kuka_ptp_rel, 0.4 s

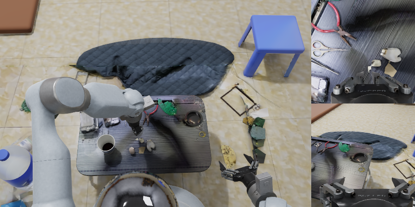R joints -120 74 72 135 20 -32 -36, 296 -335 450, 78 20 -59, 25 -97 0, 102. L joints -42 -86 118 -85 -116 38 5, 467 43 324, 0 -1 -100, -88 -48 0, 19. Camera -40 -24 1542, 47 -2 -88, -4 -100 0

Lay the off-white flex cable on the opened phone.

L: PTP_REL {A1 1.74, A2 -0.60, A3 0.22, A4 0.68, A5 -0.09, A6 -0.52, A7 -1.30}
L: GRIP(20.0)
